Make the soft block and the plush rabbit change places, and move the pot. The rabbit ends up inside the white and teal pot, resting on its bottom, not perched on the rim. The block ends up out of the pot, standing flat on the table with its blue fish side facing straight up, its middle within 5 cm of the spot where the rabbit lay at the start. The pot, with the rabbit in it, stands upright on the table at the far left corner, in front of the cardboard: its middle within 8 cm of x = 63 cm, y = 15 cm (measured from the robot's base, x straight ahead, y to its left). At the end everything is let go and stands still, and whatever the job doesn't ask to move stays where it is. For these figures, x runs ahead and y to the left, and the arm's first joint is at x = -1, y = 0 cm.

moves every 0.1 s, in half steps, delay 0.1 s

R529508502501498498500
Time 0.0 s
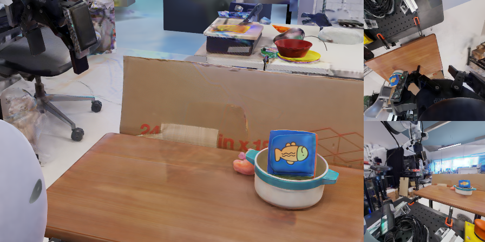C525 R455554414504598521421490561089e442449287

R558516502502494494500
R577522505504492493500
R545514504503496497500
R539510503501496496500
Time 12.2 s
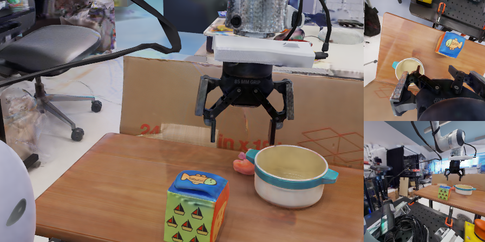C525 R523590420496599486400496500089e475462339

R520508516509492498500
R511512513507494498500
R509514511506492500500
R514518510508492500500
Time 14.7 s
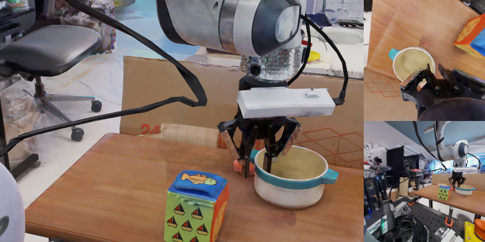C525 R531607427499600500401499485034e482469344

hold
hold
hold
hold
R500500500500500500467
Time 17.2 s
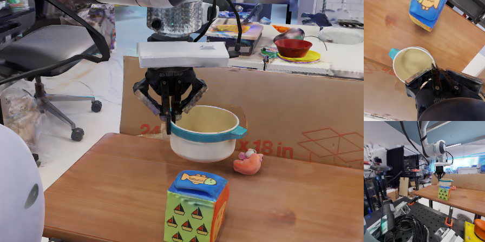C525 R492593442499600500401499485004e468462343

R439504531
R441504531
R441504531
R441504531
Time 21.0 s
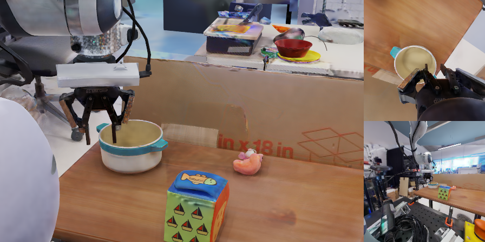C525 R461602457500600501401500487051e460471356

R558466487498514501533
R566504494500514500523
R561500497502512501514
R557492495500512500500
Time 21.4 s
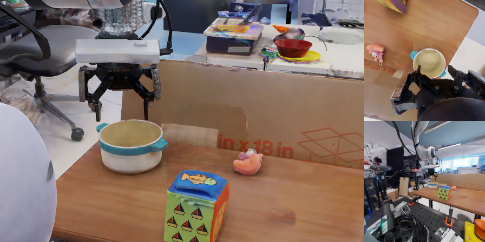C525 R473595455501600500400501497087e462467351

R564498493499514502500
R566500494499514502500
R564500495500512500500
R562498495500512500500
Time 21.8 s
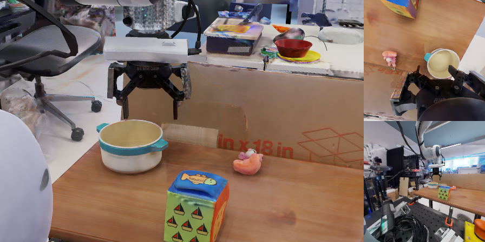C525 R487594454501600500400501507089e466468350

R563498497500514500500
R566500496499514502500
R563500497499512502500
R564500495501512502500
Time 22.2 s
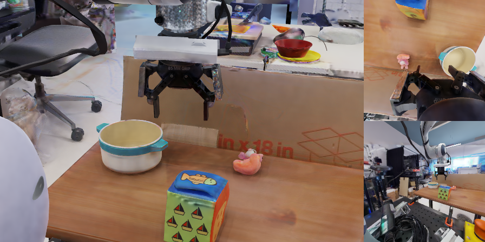C525 R501594452501600500402501517089e470469350

R564498495500514500500
R564500495500514500500
R563500497500514500500
R561500499499512502500
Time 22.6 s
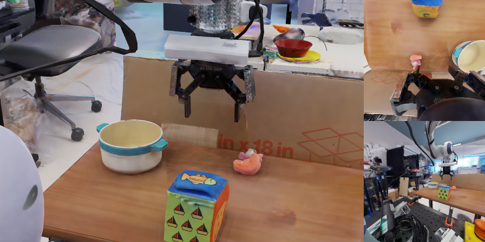C525 R515594451501600500404501527089e474471351

R555498497499510502500
R535498500499506502500
R523508498500506500500
R521516500500506500500
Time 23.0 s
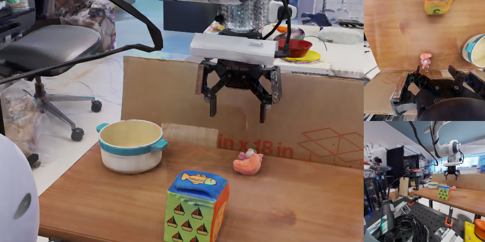C525 R525594450501600500406501534089e478473352

R522516502502506501500
R518512503
R512508501502504501500
R510508501
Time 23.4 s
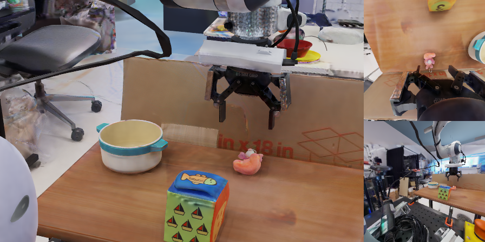C525 R529596450501600500407501538089e479475353

R512510501500504500500
R514508502
R512508501
R506504500
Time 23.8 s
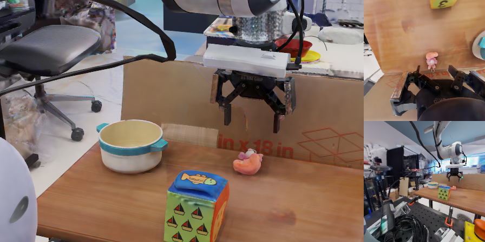C525 R532598450502600500408501540089e480476354

hold
hold
hold
hold
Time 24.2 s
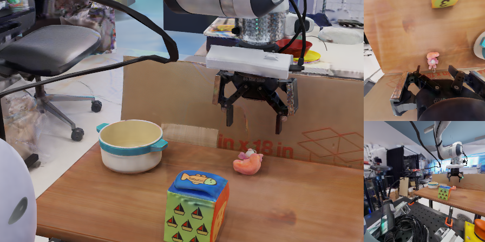C525 R532598449501600500408501540089e480476354

hold
hold
R499526502499504502485
R499546502499504502485
R501554502501504502488
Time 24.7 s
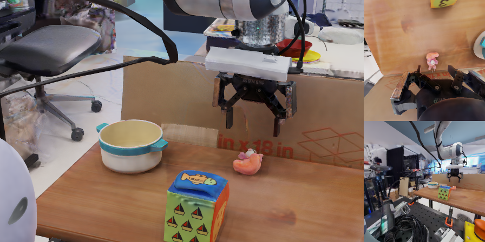C525 R532601449500600499409500541081e481477355

R501528502
R500514500
R499518502
R499526502
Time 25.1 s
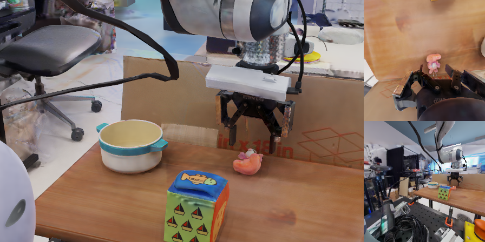C525 R532608449499600500409499542074e482481357

R501522502
R502512501
R500510500
R499516502
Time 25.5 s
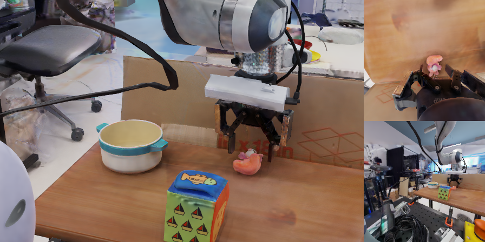C525 R532612449499600500409499542074e483483358

R499518502
R501512502
R502504501
hold
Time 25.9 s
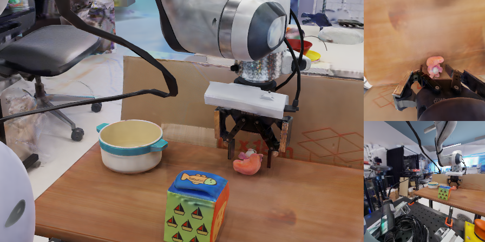C525 R532615450499600500409499542074e483484359

hold
hold
R500498500500502500460
R500498500500502500460
R500498500500500500460
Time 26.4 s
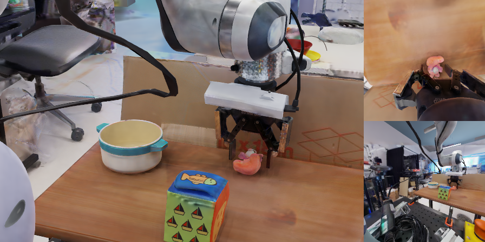C525 R532615450499600500410499543065e483484359

R500498500500500500460
R500498500500500500460
R500500500500500500462
R500500500500500500471
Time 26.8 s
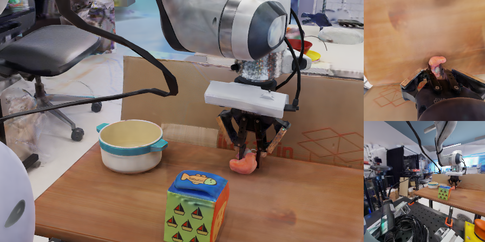C525 R532614450499600500410499543028e483484359

R500500500500500500473
R489456501500500500474
R479412502500498500475
R453418503
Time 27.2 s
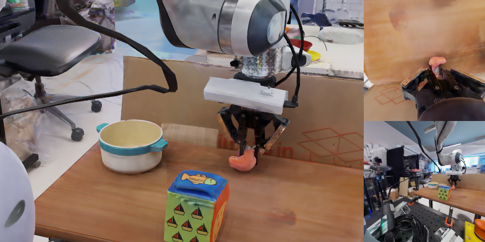C525 R531609450499600501409499542025e482482358

R437462503
R431500508
R459496507501498498490
R460480503
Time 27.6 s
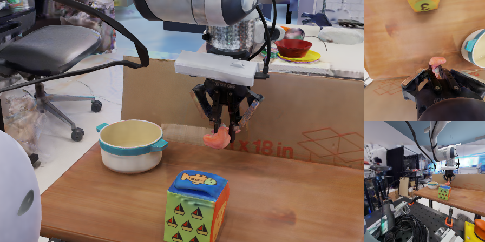C525 R519602452499600500409499542025e477476355

R449484502
R429486509499498498490
R452488507
R459488505
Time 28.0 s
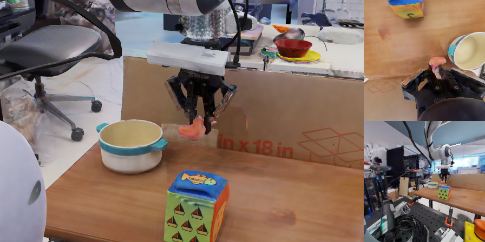C525 R506598454499600500408499540025e472472353

R453488503500498500490
R429482509
R451486505
R460488503
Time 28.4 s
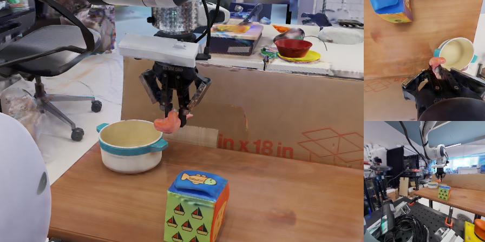C525 R495595455499600500408499539024e468470352

R453488505500498500490
R436484507
R451486505
R472500503499500498490
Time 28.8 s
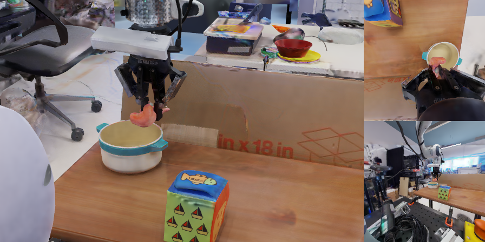C525 R484592456499600500407499538024e464468351

R476508504
R474510505
R480508505
R489506503
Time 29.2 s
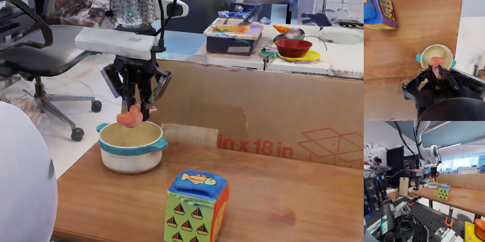C525 R478593457499600500407500538024e462468352

R489506503501498498490
R486506504
R486506504
R489506503
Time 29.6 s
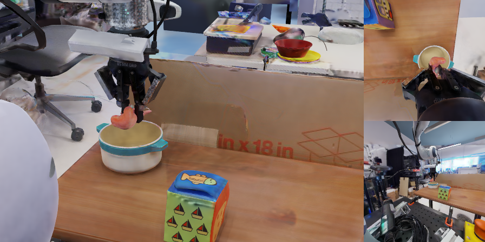C525 R475594457500600500407500537024e462468352

R495504503
hold
hold
hold
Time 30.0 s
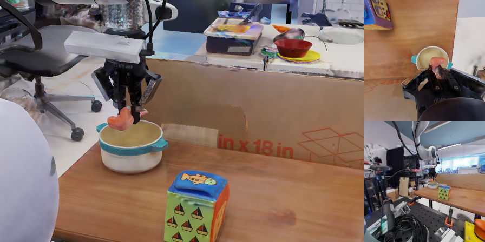C525 R474594458500600500407500537024e461469353

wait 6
R500528500
R500550500
R500558500
R500528500
R501514498
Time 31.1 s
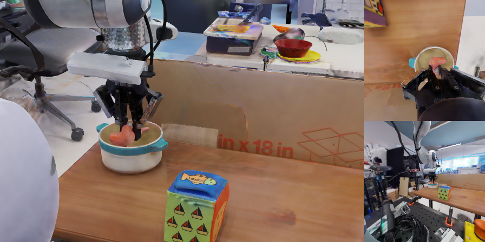C525 R474604458500600500407500537024e462472356

R501518498
R499528498
R500522500
R500512500
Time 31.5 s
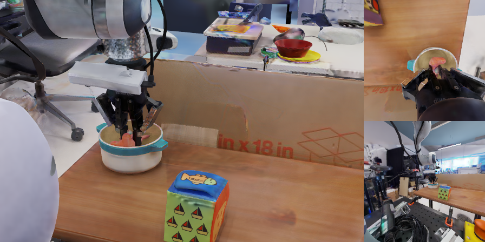C525 R474608457500600500407500537024e462474358

R501510498
R500516500
R500516500
R500512500
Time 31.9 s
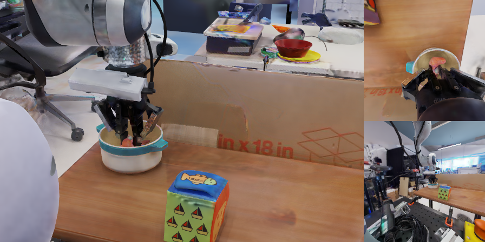C525 R474611457500600500407500537024e462475359

R500504500
hold
hold
hold
R500500500500500500524
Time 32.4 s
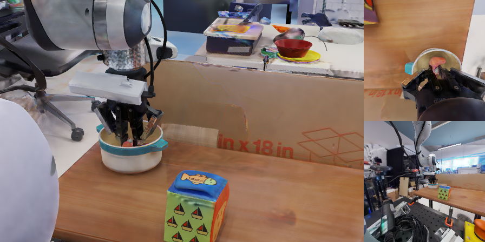C525 R474612457500600500407500537023e462476359

R500500500500500500524
R500500500500500500524
R500500500500500500515
R500452500500500500505
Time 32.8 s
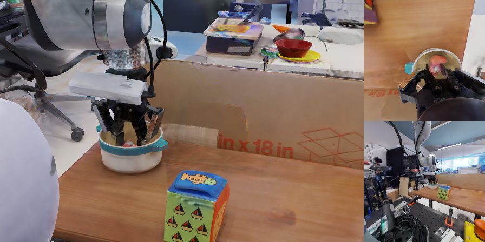C525 R474612457500600500407500537045e462475359

R500406500
R515390469
R528418437
R535466427
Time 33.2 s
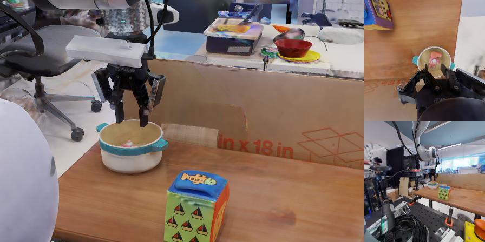C525 R477595454501600500407501537047e462467351

R531482434
R526486439
R518490459
R520488458
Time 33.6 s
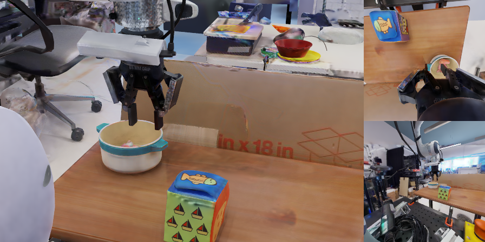C525 R484590441501600500407501537047e463460341

R522488452
R534484433
R521486456
R513488460501498502500
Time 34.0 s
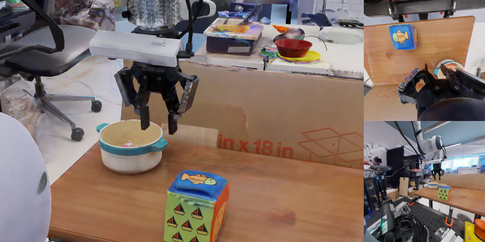C525 R490587431501600500407501537047e463456333

R519490454
R536484433
R521486454
R515488461
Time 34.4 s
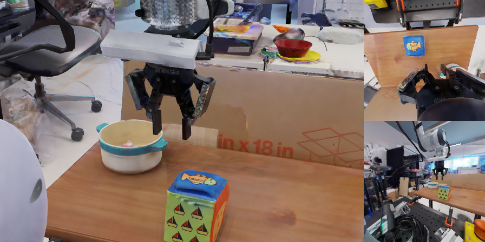C525 R495585421500600500407500537047e463453325

R519490454
R530486440
R519486454
R511500470
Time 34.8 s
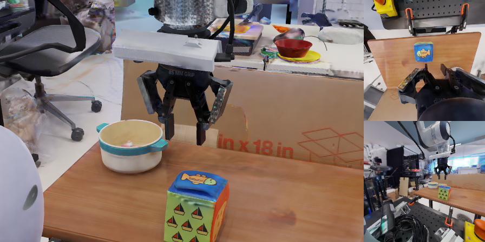C525 R500582412500600500407500537047e462450318

R511508474
R513510475
R507506481
R502504486
